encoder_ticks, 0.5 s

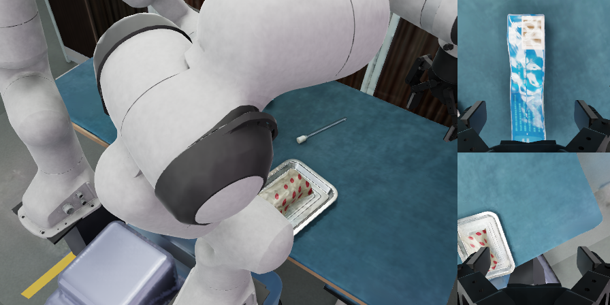R joints -5 -31 -22 -130 -12 101 -38, 338 -469 399, 0 -1 -100, -49 -87 0, 85. L joints -25 6 -9 -143 2 149 -51, 391 -18 103, 0 0 -100, -48 -87 0, 85. Camera -306 -473 909, 55 38 -75, 57 -82 0
1990,1692,1797,567,1916,3192,1619,85,1765,2116,1945,426,2066,3738,1462,85

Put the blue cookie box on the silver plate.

1990,1692,1797,567,1916,3192,1619,85,1763,2166,1954,416,2082,3797,1456,85
